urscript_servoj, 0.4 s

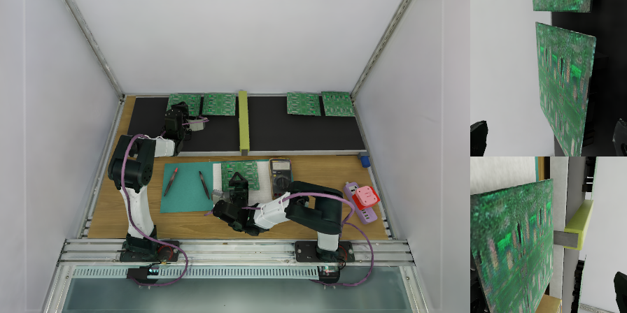R joints 75 107 41 19 64 -46, 235 -1 69, 94 6 -33, 33 2 94, 88. L joints -11 117 61 35 -9 87, 548 228 106, 94 -2 -35, -35 1 -94, 85. Camera -164 7 950, 51 0 -86, 0 -100 0
servoj([1.3118, 1.8748, 0.7231, 0.3298, 1.1107, -0.8017]) # right
rq_move(2) # right
servoj([-0.1868, 2.0380, 1.0688, 0.6063, -0.1647, 1.5219]) # left
rq_move(9) # left

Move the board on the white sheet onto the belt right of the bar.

servoj([1.3117, 1.8756, 0.6985, 0.3379, 1.1068, -0.8015]) # right
rq_move(0) # right
rq_move(8) # left
